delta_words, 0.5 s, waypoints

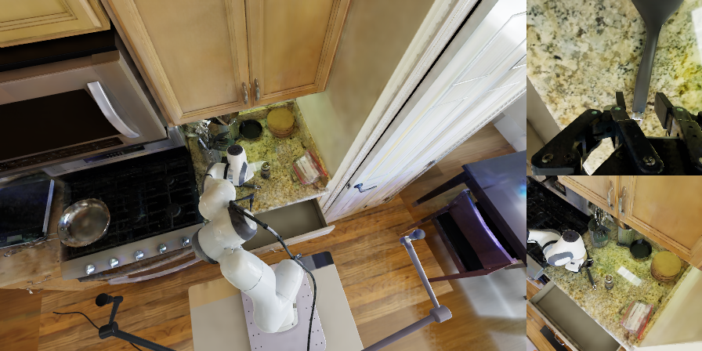R -117 1289 587, 2 100 0, 11 0 99, 38. Camera 1400, 0 90 44, 100 0 0

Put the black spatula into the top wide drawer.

R left 27 down 11 away 32 cw 3 tipleft 1
